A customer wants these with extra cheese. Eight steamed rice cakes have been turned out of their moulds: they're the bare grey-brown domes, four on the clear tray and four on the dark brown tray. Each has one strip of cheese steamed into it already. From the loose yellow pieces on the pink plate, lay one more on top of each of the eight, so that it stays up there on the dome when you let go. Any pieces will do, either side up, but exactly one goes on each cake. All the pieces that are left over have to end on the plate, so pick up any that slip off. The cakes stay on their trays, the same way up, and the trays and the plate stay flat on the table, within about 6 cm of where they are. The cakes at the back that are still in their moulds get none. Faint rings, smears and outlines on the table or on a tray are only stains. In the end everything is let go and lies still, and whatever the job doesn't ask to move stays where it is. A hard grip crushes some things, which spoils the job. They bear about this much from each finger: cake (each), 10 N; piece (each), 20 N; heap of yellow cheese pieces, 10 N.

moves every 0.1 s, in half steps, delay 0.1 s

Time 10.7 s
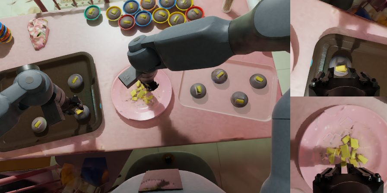C574 R479716315495600494436501577015e557587304 L411706295501600498409500459034e358599229

R531430508502498498500 L509458507
R555400511502496496500 L518440514
R557402515504496497500 L520440519
R549422510506494497500 L518450516
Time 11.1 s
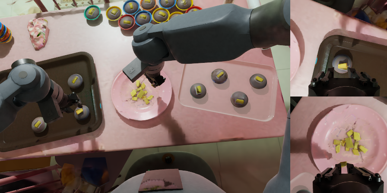C574 R488700318497600496435501576015e563577301 L413697296501600498409500459034e358598229

R528460500 L509474509
R510488501 L503490506
hold
hold
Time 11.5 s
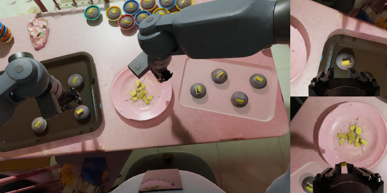C574 R492695318498600497434501575015e568571298 L415694297501600499409500459034e359596231

hold
R516500498 L523500507
R533500494 L547500514
R557500493 L580504524500504500500
R572502491 L603506531
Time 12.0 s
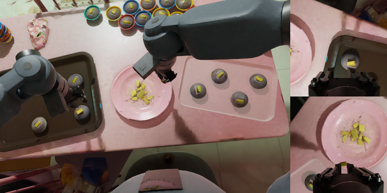C574 R498695317498600497433501575015e573571296 L423694300500600499409500459034e363595240

R580504488 L613512534
R580506486500500498500e550480470 L610516536
R578510488e546480470 L609526534
R578512488502500498500 L606534536500502500500
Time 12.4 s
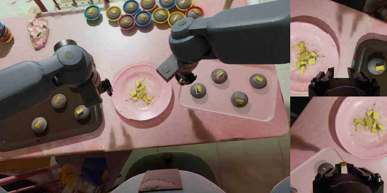C574 R514697315499600498433501575015e584569291 L447697307500600499408500460034e374593261

R570516489 L587542529e574508586
R558516487 L571546525e566510569
R539514493 L542540515
R525510497500502498500 L527532507498502502500
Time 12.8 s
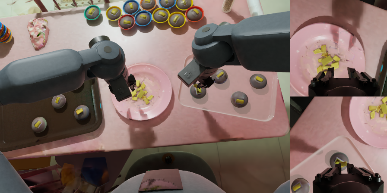C574 R526700313499600498434501575015e591568287 L462705311500600499408500461034e386595275

R510504499 L509516505
R504502501 L503506504
hold
hold
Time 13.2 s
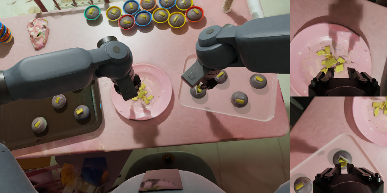C574 R527701313500600498434502575015e592569286 L463707312500600498408499462034e389597278

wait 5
R502514500 L499512506502490498500
R502528500 L496526514502482498500
R502532498 L493532509500484500500
R500528500 L495530505500488500500
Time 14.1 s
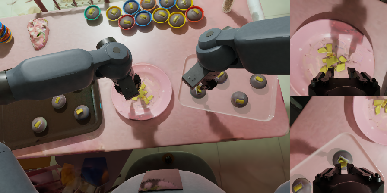C574 R528705313500600498434501575015e592570287 L463711314500600499411500454034e389598278

R500520502 L500520500
R502512500 L500512500
R500506502502500500514 L500504502500500500495
R500502502500500500510 L500502502500500500495
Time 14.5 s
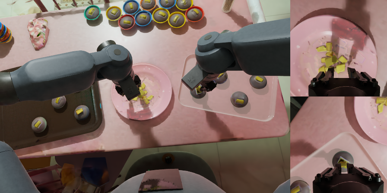C574 R528707313500600499434501575017e591572289 L463714314501600499412500452033e389600279

R500500498500498500507 L500500500500500500494
L500500500500500500494
L500500500500500500494
L500500500500500500494
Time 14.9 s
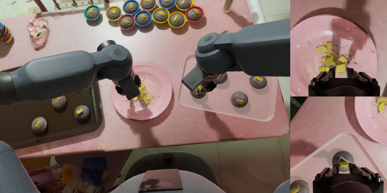C574 R528708313500600499434501575025e591572289 L463714314501600499412500452026e389600279

L500500500500500500494
L500500500500500500494
L500500500500500500494
L500500500500500500494
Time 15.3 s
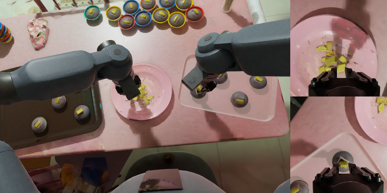C574 R528708313500600499434501575025e591572289 L463714314501600499412500452020e389600279

L500500500500500500494
L500500500500500500495
L500500500500500500507
R500492500 L498486500
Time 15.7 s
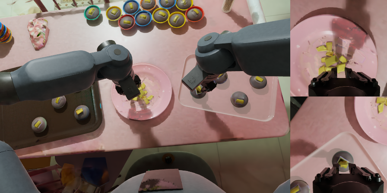C574 R528707313500600499434501575025e591572288 L463714314501600499412500452020e389600278

R500484500 L496470501
R495462505 L468432512
R493444511 L443404521
R490442517 L440408527
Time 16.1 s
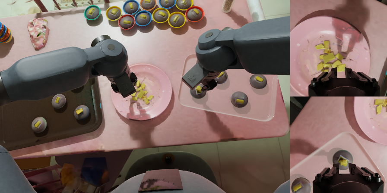C574 R527701314500600499433501575025e592569287 L456703316500600498412500452020e385596275

R492454515 L451426520
R495476509 L472462511
R498492504 L491486505
hold
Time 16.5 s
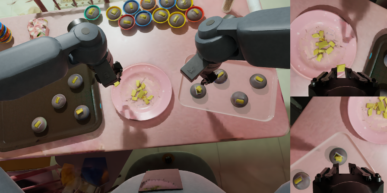C574 R526695316500600499433500575025e591565285 L450694318501600499412500452020e380591269

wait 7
R472500496500494500505 L479498507
R442500495500486500505 L456498513
R399504489500474500500 L421502522
R373506486500468500500 L400504526
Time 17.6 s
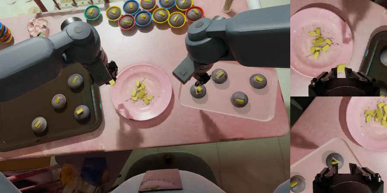C574 R516695315500600499427501568029e582566290 L442694320501600499412500453020e376591265

R359512482498464500500 L391506531e469496458
R359516484498464500500 L393508531e474496463
R361526486500464502500 L391512531
R362532489502464502500e395562537 L389514530
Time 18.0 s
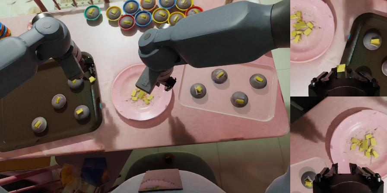C574 R487698311501600499411501546029e559570299 L421695325501600499412500453020e371591257

R382542489500470500500e413576531 L404518526
R397546489498476502500 L415522521
R432540495500484502500 L442520515
R458530501500488500500e478558511 L459516509
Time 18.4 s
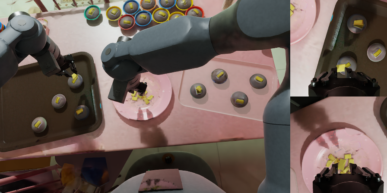C574 R467706308501600499404501529029e544581303 L404698330501600499412500452020e368593253

R482516502500494500500e501544510 L483510504
R490508497 L492506501
hold
hold
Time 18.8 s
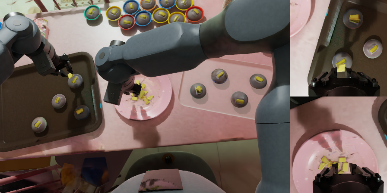C574 R465708308501600499404501527029e542588305 L402700330501600499412500452020e368594252

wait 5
R501516496 L497514494
R501532490 L493526489
R503540490e509552507 L496532487
R503538494e515560508 L499530494
R501526494 L500520498
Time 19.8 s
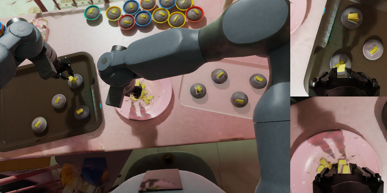C574 R465715308501600499403501526029e542593305 L401705329501600499412500452020e367595252

R500514498 L500512500
R500504502500500500495e510520501 L500504502500498500514
R500502500500500500495e510518501 L500502502500498500510
R501500496500500500494 L500500500500500500507
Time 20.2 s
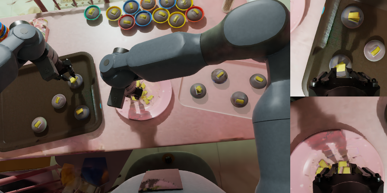C574 R465717307500600499404501526026e544598306 L401707329501600499412500452029e367596253

R500500500500500500494
R500500498500500500494
R500500500500500500494
R500500498500500500494
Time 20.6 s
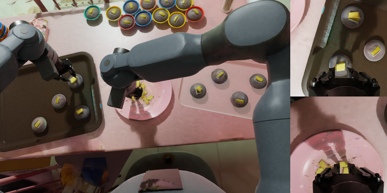C574 R465717307500600499404501526019e544599306 L401707329501600499412500452029e368596253

R500500500500500500494
R500500500500500500495
R500500500500500500495
R504486502500500500507 L500494502
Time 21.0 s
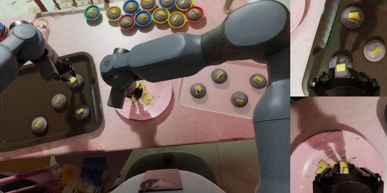C574 R465717307500600499404501526019e545598306 L401707329501600499412500452029e368596253

R510472503 L500488502
R540444519 L502472502
R571428529500502500500e589470495 L505458505
R590426542e606470487 L509452511
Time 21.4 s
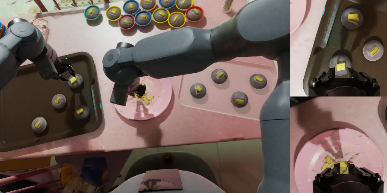C574 R473707311501600499404501527019e553593305 L401702329501600498412500452029e368594253

R590434536500502500500 L512454516
R579444532502502500500 L513462512
R565452526502504500500 L511466511
R535476510 L505480505
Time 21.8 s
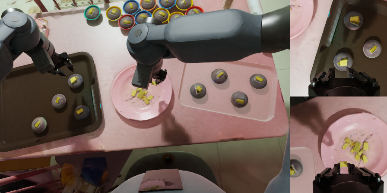C574 R489696318501600499405501530019e570588302 L403695330501600498412500452029e368592253

R510490503 L503490504
hold
hold
hold
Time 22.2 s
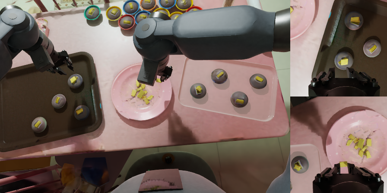C574 R491695318501600500405501530019e574586300 L404694331501600499412500452029e368591253

R520500503 L525498497498490500509
R541500507 L549498494498480498509
R577502516 L586502491499470496506
R597502516 L607504485497460496500
R607504517 L619508481495458493500
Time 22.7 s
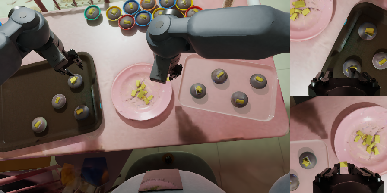C574 R504695320501600499405501530019e583585296 L419694329504600498426501433037e371591258

R605504515e574482457 L617510483495456493500
R603508517e568484454 L615516482495456495500
R604508519 L617520483497458496500
R605512517 L615528482497458494500
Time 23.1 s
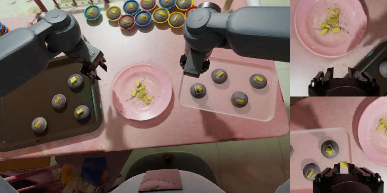C574 R525696324501600499404501530019e598584287 L442696326509600497452501412037e378593267

R605514517 L613534482495456493500
R591518513 L595540484497462496500
R579520514 L580542486497468496500
R553516511498500502500 L552534488497476496500
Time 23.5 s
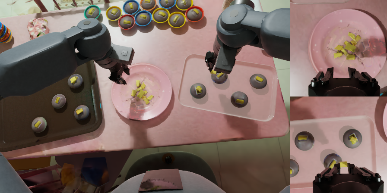C574 R544700327501600499404501529019e609585279 L462704323514599497480500402037e384599274

R537514507 L533526494498484498500
R518508504 L512514500500492500500
R508506499 L506506499e505492505
R502502500 Le504488502
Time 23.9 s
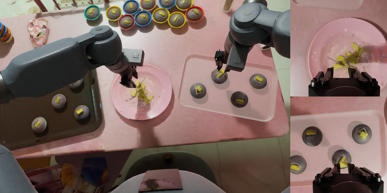C574 R548701328500600499404501529019e611586277 L467707322515599497486499401037e386603276

hold
hold
hold
R502516498 L499512506501492494500
R504528497 L501526510500484488500
